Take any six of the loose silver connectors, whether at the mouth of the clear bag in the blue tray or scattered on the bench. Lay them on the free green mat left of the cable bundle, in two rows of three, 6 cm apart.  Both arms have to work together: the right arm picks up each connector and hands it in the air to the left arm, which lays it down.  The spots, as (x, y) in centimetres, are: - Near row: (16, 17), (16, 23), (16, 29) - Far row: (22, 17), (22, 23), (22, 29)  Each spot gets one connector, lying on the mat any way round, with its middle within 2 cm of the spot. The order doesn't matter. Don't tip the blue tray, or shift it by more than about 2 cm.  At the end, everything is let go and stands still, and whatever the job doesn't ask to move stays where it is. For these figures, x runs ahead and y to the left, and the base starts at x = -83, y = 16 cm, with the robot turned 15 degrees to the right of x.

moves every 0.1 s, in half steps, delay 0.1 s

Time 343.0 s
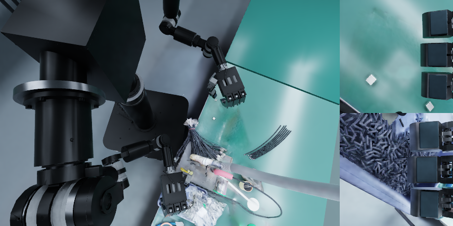C571 R506727213484598485547521586014e441669254 L569705338502599512582505444031e497671434 E500550

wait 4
R502500500
R504498499
hold
R502502500
hold
hold
R498500500
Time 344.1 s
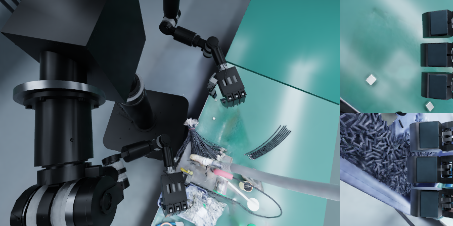C571 R506727213484597485547521586014e441669254 L569705338502599512582505444031e497671434 E500550

hold
R498500500
R496500501
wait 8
R498500500
hold
hold
R500502500
hold
hold
R502500500
hold
R502500500
R504500499
R504500499
R503500497
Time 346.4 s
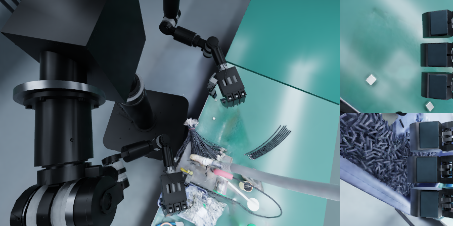C571 R506727214484598485547521586014e441669254 L569705338502599512582505444031e497671434 E500550

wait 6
R498498502498500500500
R498496502
R496496501
R494496501
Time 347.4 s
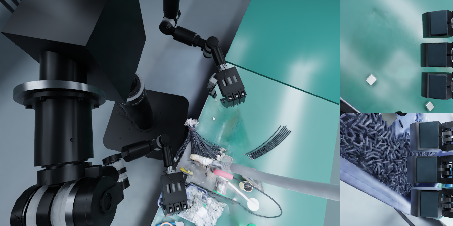C571 R506727213484597484547522585014e441669254 L569705338502599512582505444031e497671434 E500550

R497498503
R497500503
R498502500
R498504500
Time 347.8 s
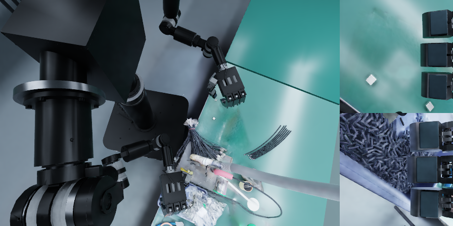C571 R506727214484597484547522585014e440669254 L569705338502599512582505444031e497671434 E500550

R500504500
hold
hold
R500502500
